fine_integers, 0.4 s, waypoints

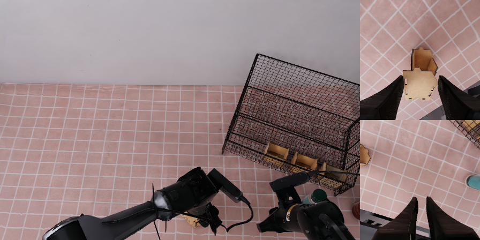R 179 -235 129, 19 6 -98, 32 -95 0, 13. L 204 -39 90, 0 -2 -100, -69 -72 1, 50. Camera 18 8 939, 47 0 -88, 0 -100 1
17924,-23455,12901,-30549,-5061,-3125,1347,20361,-3911,8975,29007,-11690,137,5046

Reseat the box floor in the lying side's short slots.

17941,-23457,12874,-30547,-5055,-3141,1420,20151,-3832,8865,29108,-11729,-9,3950
